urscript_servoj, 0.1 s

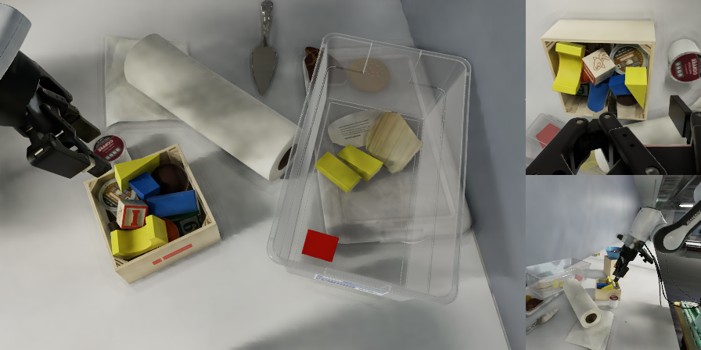R joints 3 -16 4 -155 -7 160 -8, 484 54 131, 36 -2 -93, -34 93 -15, 53. Camera 659 -220 570, 4 46 -89, 100 -8 0
servoj([0.0485, -0.2861, 0.0710, -2.7000, -0.1182, 2.8000, -0.1454])
rq_move(101)

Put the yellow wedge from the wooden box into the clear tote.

servoj([0.0533, -0.2797, 0.0629, -2.6984, -0.1000, 2.8073, -0.1496])
rq_move(104)
